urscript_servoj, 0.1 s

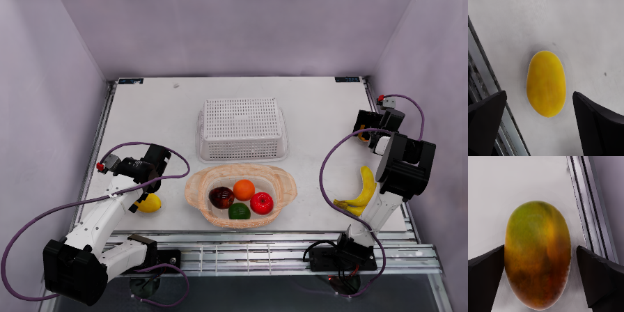R joints -24 114 60 22 -12 -6, 477 -484 39, 84 -16 -51, -19 -98 -1, 81. L joints -18 63 48 -71 -45 -82, 188 342 128, 28 65 -71, 91 -40 -1, 80. Camera -172 19 959, 50 1 -86, -1 -100 -2
servoj([-0.4245, 1.9908, 1.0492, 0.3901, -0.2020, -0.1008]) # right
rq_move(11) # right
servoj([-0.3156, 1.0934, 0.8463, -1.2344, -0.7785, -1.4322]) # left
rq_move(13) # left

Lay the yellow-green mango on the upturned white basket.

servoj([-0.4171, 2.0121, 1.0231, 0.4386, -0.2062, -0.1133]) # right
rq_move(133) # right
servoj([-0.3156, 1.0935, 0.8463, -1.2344, -0.7759, -1.4322]) # left
rq_move(12) # left
